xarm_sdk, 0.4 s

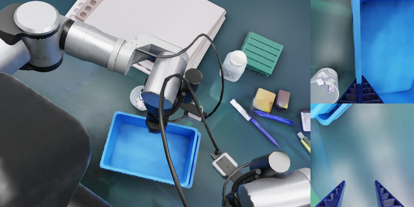R 251 -332 154, 3 9 -100, 94 -34 0, 47. L 315 -53 100, -10 -4 -99, -94 -34 11, 3. Camera 125 -171 943, 27 17 -95, 54 -84 0
right.set_servo_cartesian([251.3, -332.0, 153.5, -179.8, -5.2, 70.0])
right.set_gripper_position(385)
left.set_servo_cartesian([314.9, -53.5, 100.2, 173.7, 0.1, -70.2])
left.set_gripper_position(26)

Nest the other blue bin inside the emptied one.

right.set_servo_cartesian([251.4, -331.9, 153.4, -179.8, -5.2, 70.0])
right.set_gripper_position(389)
left.set_servo_cartesian([314.0, -54.1, 92.1, 173.8, 0.1, -70.3])
left.set_gripper_position(0)
